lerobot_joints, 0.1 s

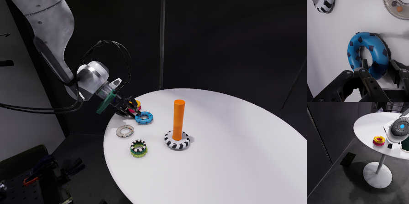R joints 15 31 4 -121 -84 134 53, 594 73 27, 45 -58 -68, -42 54 -73, 39. Camera 252 -417 428, 60 64 -48, 72 -69 -2
{"j1.pos": 14.7, "j2.pos": 30.6, "j3.pos": 4.4, "j4.pos": -121.3, "j5.pos": -83.6, "j6.pos": 134.2, "j7.pos": 53.0, "grip.pos": 45}

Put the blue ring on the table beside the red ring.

{"j1.pos": 15.1, "j2.pos": 29.8, "j3.pos": 4.8, "j4.pos": -122.1, "j5.pos": -82.5, "j6.pos": 133.5, "j7.pos": 52.2, "grip.pos": 44}
